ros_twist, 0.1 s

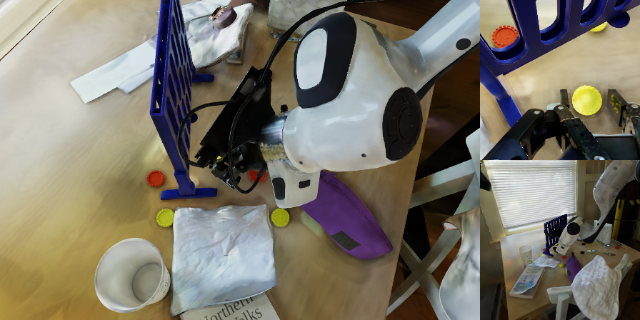R 718 217 13, 60 -25 -76, -38 -93 0, 46. Camera 657 484 531, 4 -45 -89, -100 -9 0

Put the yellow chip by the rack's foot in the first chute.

twist: {linear: {x: 0.004, y: 0.004, z: 0.011}, angular: {x: 0.02, y: -0.01, z: 0.00}}
gripper: {position: 0.046}
